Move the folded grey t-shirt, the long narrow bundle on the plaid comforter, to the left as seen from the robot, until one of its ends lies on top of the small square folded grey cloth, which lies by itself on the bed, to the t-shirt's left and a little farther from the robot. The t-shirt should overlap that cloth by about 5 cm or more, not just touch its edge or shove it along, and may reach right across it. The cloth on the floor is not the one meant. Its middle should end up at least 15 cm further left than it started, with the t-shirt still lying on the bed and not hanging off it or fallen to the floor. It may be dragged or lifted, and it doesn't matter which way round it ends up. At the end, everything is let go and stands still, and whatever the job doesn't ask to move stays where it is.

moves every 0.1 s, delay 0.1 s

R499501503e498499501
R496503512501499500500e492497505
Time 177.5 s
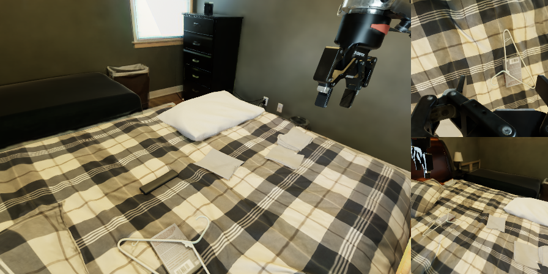C531 R564542352489598483414482451087e652481275

R491507526502498501500e483493512
R486513544503497501500e472489521
R483519563504495502500e461486531
R481526580505493501500e451484543
R480534595506491501500e444486556
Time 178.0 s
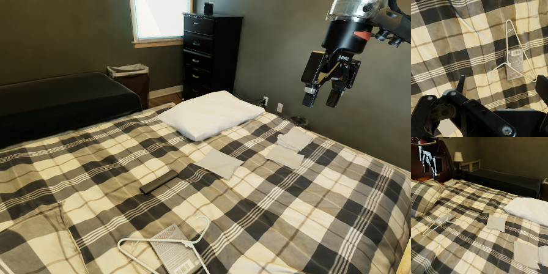C531 R560547366486598487416482449087e645479282

R482544607507490501500e441489569
R486554617507489502500e442496581
R494565624507488502500e446504592
R496548591505490501500e462506572
R503555593505490501500e467514577
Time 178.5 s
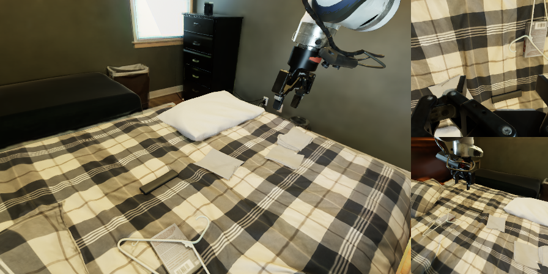C531 R558568404484599495422484439087e629477305

R510563599506489502500e474522582
R522578613509488504500e480532593
R519563587506491503500e487528575
R526574588506491503500e495537580
R531582587507491504500e503546582
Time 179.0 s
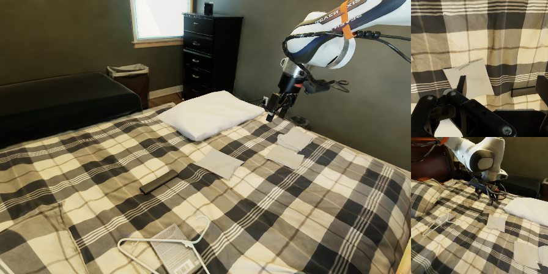C531 R567593436482598500429487430087e622485332

R541594591509490505500e511557585
R533573568507493504500e511546565
R539579565507493504500e518553564
R542580561508494504500e523558559
R550586560510494505500e530565557
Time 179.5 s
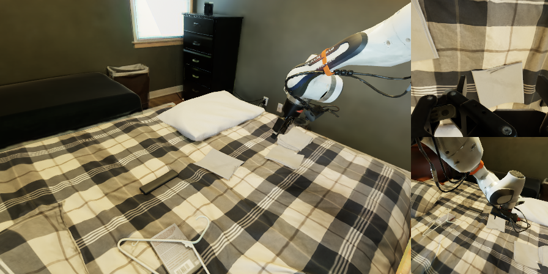C531 R584624459477597508435491424087e627502356

R557591554510495504500e534570553
R556589546510496504500e536570546
R550579537510497503500e534565536
R539564530509497503500e529557527
R528547524507498502500e522545518
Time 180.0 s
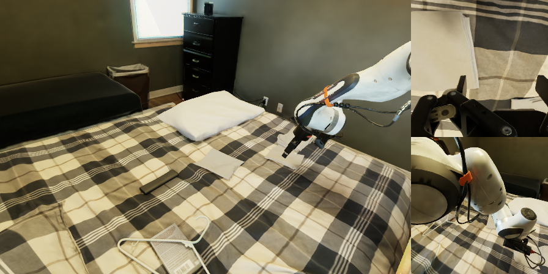C531 R606656472474595517438497422087e637521370

R516529519506498502500e515532512
R506513515504498501500e508519506
R500503512503498501500
R498498510503498501500
R498497508502498501500
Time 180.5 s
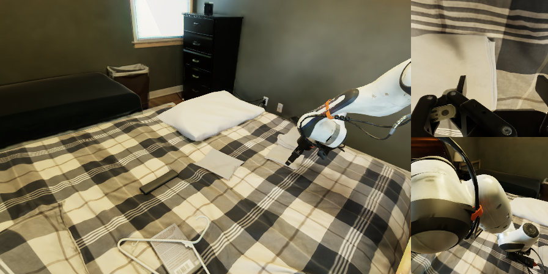C531 R611664475473594520438499422087e642530374

R499498506
R501499505
R501500504
R501501503
hold
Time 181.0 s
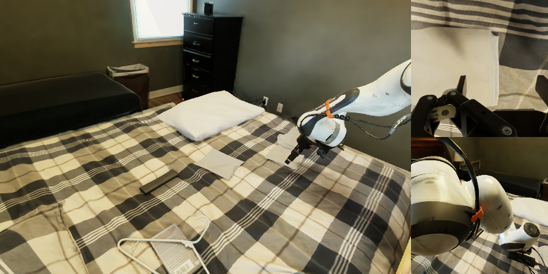C531 R611663476472594521439500421087e643531374

hold
hold
hold
hold
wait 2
R496503502500497499462
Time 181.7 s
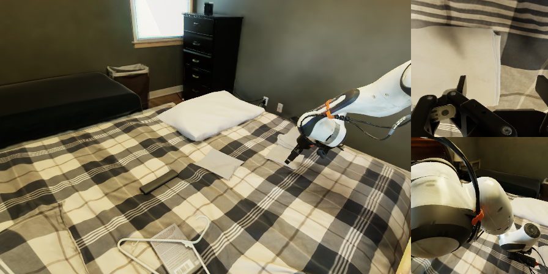C531 R611664477472594521439500421087e643532374

R493506505500494499462
R491511506500493500465
R490516507499492500475
R491517506499494500485
R493516506499496500494
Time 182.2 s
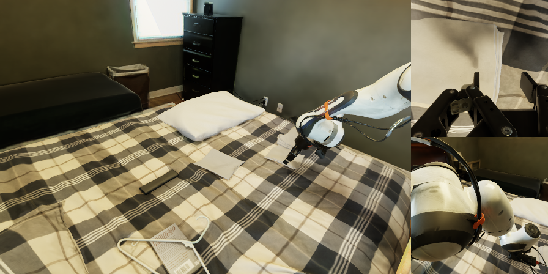C531 R608666478471594519445500416049e643535375

R494512505
R495509503
R496505502499499500460
R497503501499499500460
R497502500499499500460
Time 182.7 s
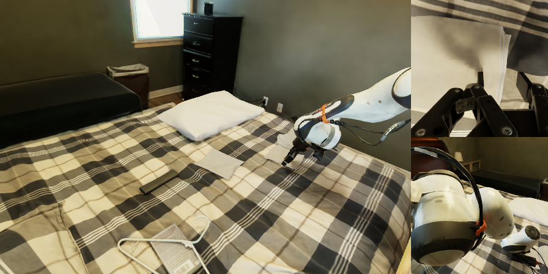C531 R608669480471593520446501416036e642539376

R496504497498499500463
R497505497498500500473
R500505498499500499482
R501505498499500499488
R501504498499500499488
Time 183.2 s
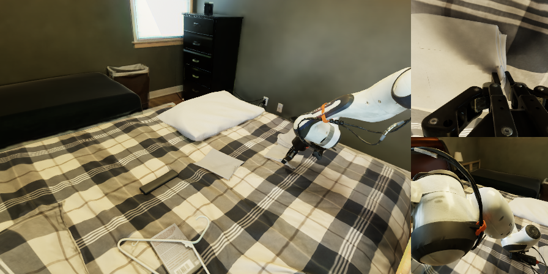C531 R607669480470593519447500415011e642539376

R501504499499500499488
R501504499
R501503499
R501503499
R501502499
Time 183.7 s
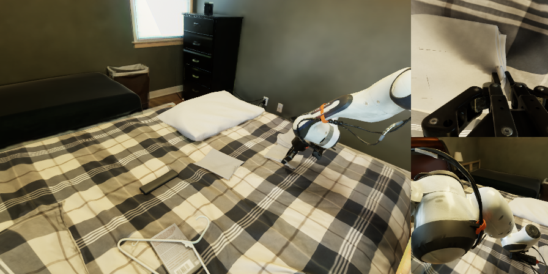C531 R607669480471594518447500415011e641539376

R501495499
R500489499
R497476498
R494464498
R488455497
R482450495
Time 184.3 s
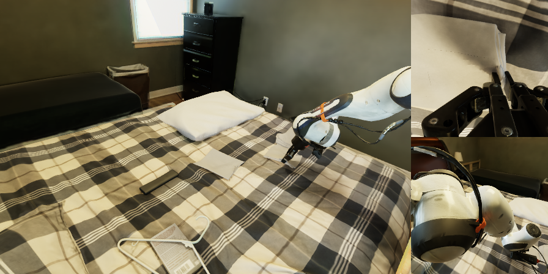C531 R606666481471594518448500415011e641537376

R482454492
R484460489
R491470488
R497477488
R501481489
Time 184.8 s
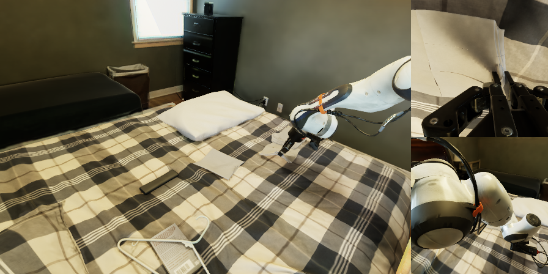C531 R600658481471594518448500414011e638532375

R502483490
R501482491
R501482492
R501482492
R501486492
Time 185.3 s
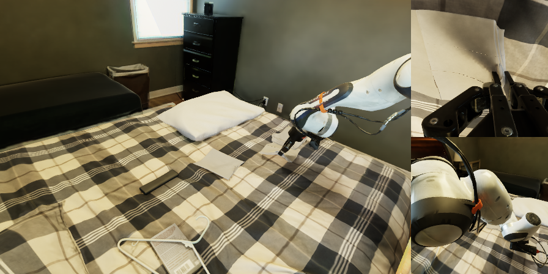C531 R600655481471594518447500415011e638530374

R501492493
R500498494
R499503497
R498504500
R498503503
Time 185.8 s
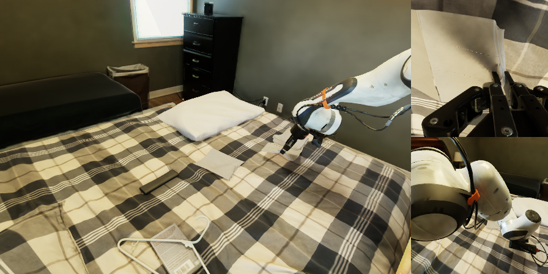C531 R601653478471594517447499415011e639526372

R498502505
R498501505
R498501505
R498501505
R498501505
R498501505
